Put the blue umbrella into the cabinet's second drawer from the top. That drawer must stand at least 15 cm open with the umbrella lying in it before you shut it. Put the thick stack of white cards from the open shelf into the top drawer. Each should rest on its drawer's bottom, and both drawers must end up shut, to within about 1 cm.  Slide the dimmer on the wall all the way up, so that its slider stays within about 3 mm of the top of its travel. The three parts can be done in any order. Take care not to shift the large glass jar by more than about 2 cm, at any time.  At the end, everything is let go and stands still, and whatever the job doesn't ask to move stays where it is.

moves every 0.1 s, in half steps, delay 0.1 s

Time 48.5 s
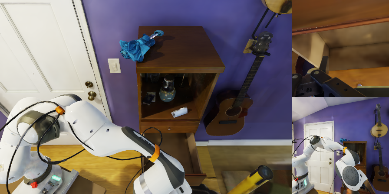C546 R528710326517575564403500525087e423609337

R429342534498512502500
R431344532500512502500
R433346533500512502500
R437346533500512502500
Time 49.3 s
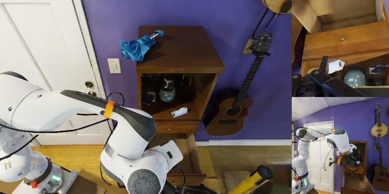C546 R515666334518578560404500528087e391587331

R443352532504508501500
R445350537504508503500
R446348537504506503500
R450348542501506504500
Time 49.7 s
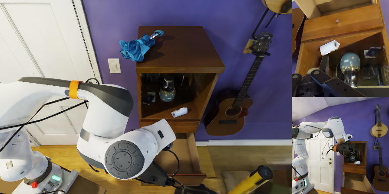C546 R507640338520578559405502530087e376583323

R453352544501506504500
R458358553499508506500
R461366560499508506500
R465372571499510506500
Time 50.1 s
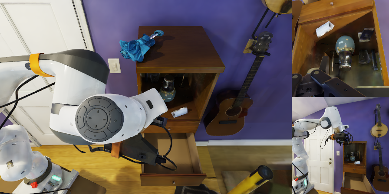C546 R501617345521578558405502532087e368583319

R470378578499512506500
R474386587499512506500
R477390593497514506500
R481396602497514506500
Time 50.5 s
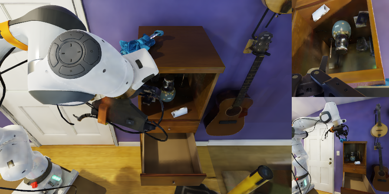C546 R496598356523579557407502536087e366583320

R484400611497516506500
R489402618497516508500
R494406621497518508500
R500408622495518507500
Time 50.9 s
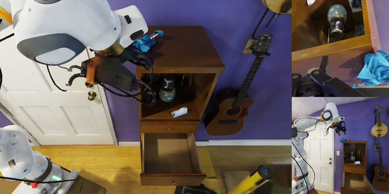C546 R491582373526579556409501541087e367582323

R504408625493520505500
R511438587495516505500
R515466552495512503500
R519490520495508503500
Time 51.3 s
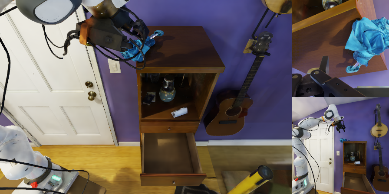C546 R489569389528580553411501546087e373582329

R516500503497506504500
R510500500497506504500
R509502497499506504500
R509502497
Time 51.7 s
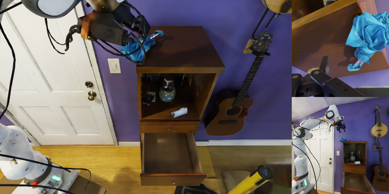C546 R490568391529580552412501548087e375583331

R506502501
R504502503
hold
hold
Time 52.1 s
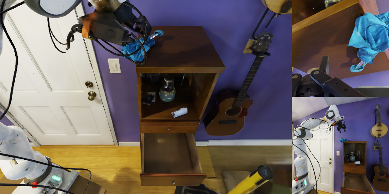C546 R491569390529581551413500550087e377583332

hold
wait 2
R501510529501502504500
R506520556502506511500
R511528583504508513500
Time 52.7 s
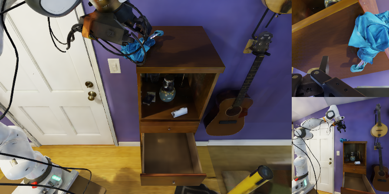C546 R491569391529581551414499550087e377583333

R511524571504506511500
R514522578504508511500
R518520582506510509500
R518520593508510512500
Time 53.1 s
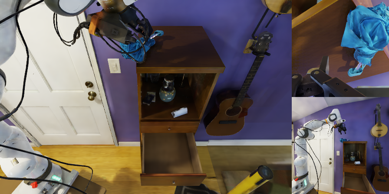C546 R492574401525583549416493554087e381584337

R517512574509508508500
R520514579509508508500
R523514584509510508500
R522516593510512510500
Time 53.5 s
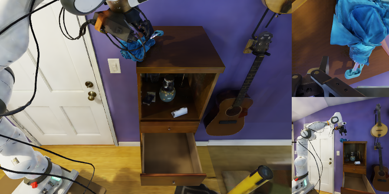C546 R493578411522584549419487557087e385585342

R525530598510510510500
R527540596509510508500
R525534574507508505500
R520538557508506503500
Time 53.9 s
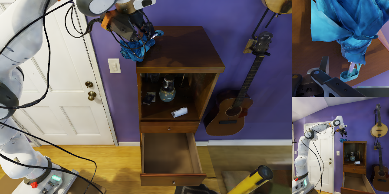C546 R496584423519585550423482561087e388587347

R516538544508504499500
R512538535508502499500
R507540528508500499500
R502538521506500499500
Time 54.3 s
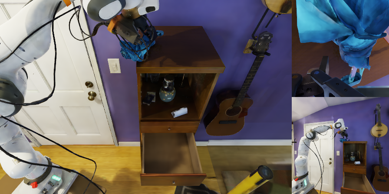C546 R499590429519585550424481562087e390588349

R499534518506500499500
R496526513
R492522511
R490518508
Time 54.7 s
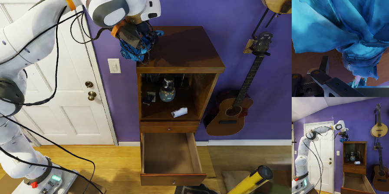C546 R500595432519584550425480563087e389588350

R489518506505498497500
R489520506
R489516506
R489512504
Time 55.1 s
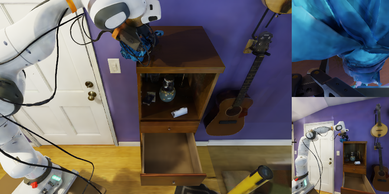C546 R500597433519584551425479563087e389588349

R490508500
R490504500
R490502498
R488506498
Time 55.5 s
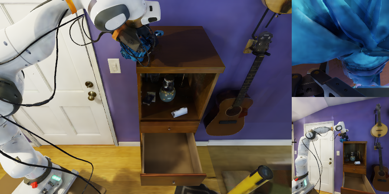C546 R500597433520583551425479563087e388587349

R491510496
R496514497
R500512498
R504508499
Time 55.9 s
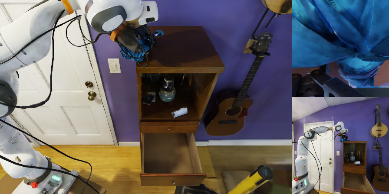C546 R499598433520583552424479562087e386586347

R504502501
R504498501
R504496501
R504496501
R504496501
R504496501
R504496501
R504496501
R504498501
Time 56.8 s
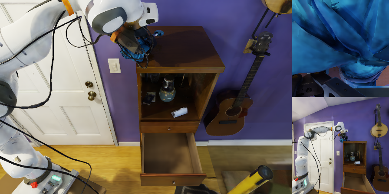C546 R499598433520583552424479561087e385586346

hold
hold
R504502501
R504502501
R504502501500500502460
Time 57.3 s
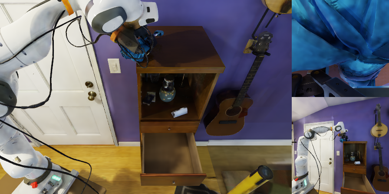C546 R499598433520583552424480561087e386586347

R502502500500500502460
R500502500500500502460
R498500500500500502460
R496500499500500502460
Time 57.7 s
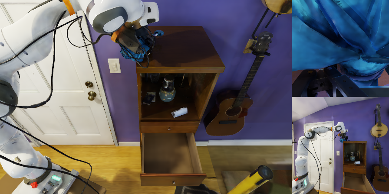C546 R500598433520583552424480562060e386586347

R496498499500500502460
R496500499502500502460
R496500499502500502460
R496500499502500502460
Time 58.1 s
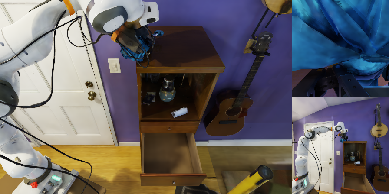C546 R499598433520583552424480562048e386587347

hold
hold
hold
hold
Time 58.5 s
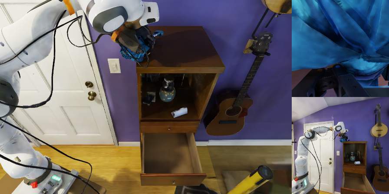C546 R499598433520583552424480562048e386587347

R498468489
R496436477
R498418453500502500490
R503410438500506498490
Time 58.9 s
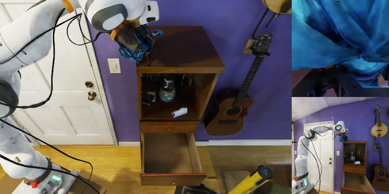C546 R498595431518584552424478561048e387587347

R508432422500510498490
R511458417500512500490
R510478414500514502490
R502490409500514502490
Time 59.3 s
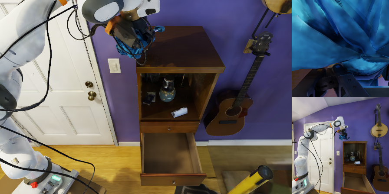C546 R499586419519584550427478565048e388587345

R497492404500514502490
R492496399500514502490
R488500419498512502490
R488502419498512502490
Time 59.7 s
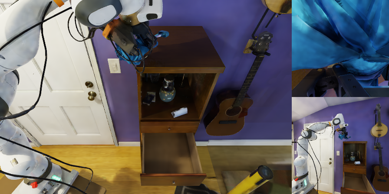C546 R500585406521585549432476569048e386585341

R489504415498512502490
R491506403497514504490
R490504421498512502490
R491504417498512502490
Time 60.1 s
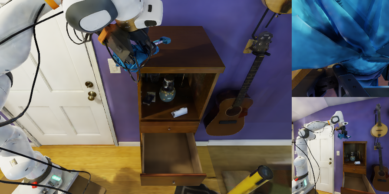C546 R500585394522585547437475573048e383584337

R489504415496512501490
R491506405496514501490
R492504421498510502490
R492508419498512502490
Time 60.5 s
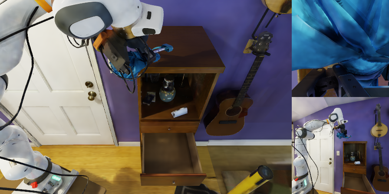C546 R500586382523586545442475577048e380584334

R493510415498512502490
R496514410496514501490
R501526405495516503490
R505538405495520505490
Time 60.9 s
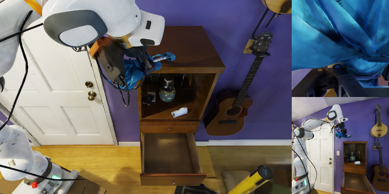C546 R500587370524587543447474581048e379583331

R504538423495518503490
R510552437495518505490
R518562446495520503490
R522560457498520502490
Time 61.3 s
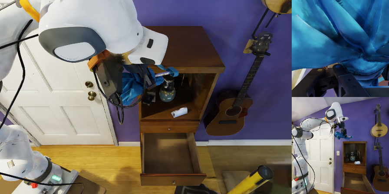C546 R501593359523589539456474586048e377583329

R529572465496520499490
R531578473496522499490
R533586477496522501490
R534590482496522501490
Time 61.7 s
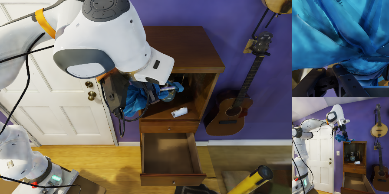C546 R506604354523591535466474590048e377583328

R535592484496522501490
R537592484494522501490
R531570487494518499490
R533570488494518499490
